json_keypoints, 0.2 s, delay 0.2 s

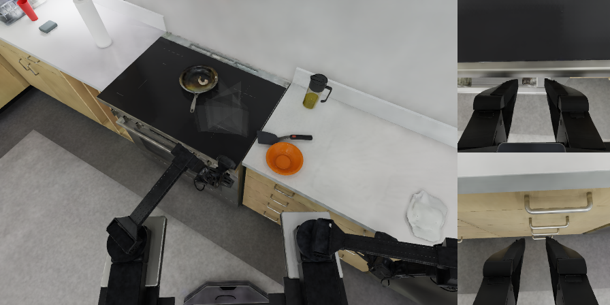R 32 -607 115, 52 -33 -79, -52 -85 1, 24. L 389 12 78, 59 -22 -78, -50 -86 -14, 31. Camera -134 -35 1269, 47 1 -88, 0 -100 -2
{"right": {"points": [-30.9, -567.9, 209.6, 43.1, -588.5, 114.9, 20.3, -625.6, 115.2]}, "left": {"points": [317.9, 37.9, 171.1, 375.9, -9.8, 74.1, 401.2, 33.9, 81.1]}}

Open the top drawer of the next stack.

{"right": {"points": [-10.0, -573.6, 205.9, 64.1, -594.1, 111.3, 41.4, -630.9, 111.4]}, "left": {"points": [301.0, 52.0, 188.3, 357.4, 1.5, 91.7, 382.7, 45.5, 97.0]}}
